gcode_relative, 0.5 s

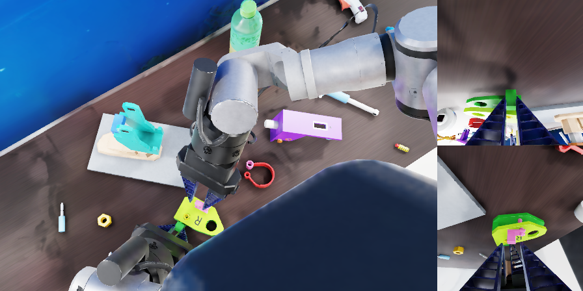R 271 -31 61, -22 38 -90, -88 -47 2, 29. L 249 33 20, 22 -36 -91, 85 53 0, 16. Camera 136 6 878, 25 -15 -96, -52 -85 0

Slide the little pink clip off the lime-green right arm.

T1 G91 G1 X-0.6 Y1.9 Z-4.7 A0.1 B0.1 C-0.2 S0.0
T2 G91 G1 X0.0 Y0.0 Z0.0 A-0.1 B0.1 C0.1 S0.0
